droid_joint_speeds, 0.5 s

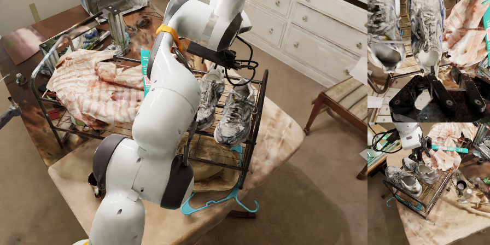R joints -17 22 21 -65 3 97 0, 709 18 480, 20 19 -96, -3 98 19, 42. Camera -111 -265 1245, 57 26 -78, 42 -91 0

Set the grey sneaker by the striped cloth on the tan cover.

[0.14, 0.39, -0.03, 0.41, -0.10, -0.29, 0.04, 0.53]
